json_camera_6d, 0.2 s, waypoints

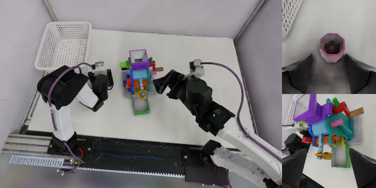R 93 -45 701, -41 -63 66, 78 14 61, 85. L -216 -99 963, -18 -71 68, 98 -16 9, 63. Camera 829, 1 -46 -89
{"right": {"position": [0.093, -0.045, 0.701], "rotation": [0.481, -0.766, -0.426, 0.775, 0.144, 0.615], "gripper": 0.085}, "left": {"position": [-0.216, -0.099, 0.963], "rotation": [-0.039, -0.682, -0.731, 0.983, -0.155, 0.093], "gripper": 0.063}}

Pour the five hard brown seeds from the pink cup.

{"right": {"position": [0.093, -0.044, 0.701], "rotation": [0.481, -0.766, -0.426, 0.775, 0.144, 0.615], "gripper": 0.085}, "left": {"position": [-0.214, -0.114, 0.969], "rotation": [-0.025, -0.671, -0.741, 0.988, -0.130, 0.084], "gripper": 0.064}}
